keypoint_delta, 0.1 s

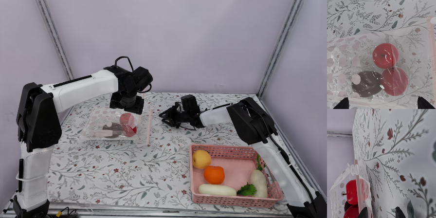R -13 634 683, -81 42 42, 42 90 -8, 30. L -164 493 592, -23 83 51, 96 29 -3, 80. Camera 668, -1 64 76, 100 1 0

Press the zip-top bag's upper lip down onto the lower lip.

R501488510502478515501489519 L505539500504497506495496503
